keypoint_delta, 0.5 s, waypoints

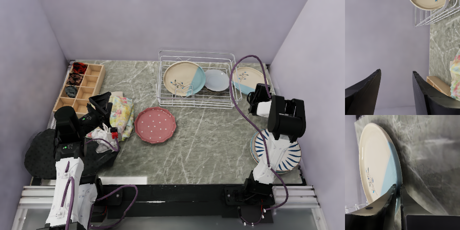R 478 938 690, 52 55 65, 0 76 -65, 9. L -196 686 467, 69 12 71, 0 99 -17, 50. Camera 964, 4 86 52, 100 -4 0

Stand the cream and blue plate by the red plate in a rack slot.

R522396480503495499503484512 L500500500500496501500505500
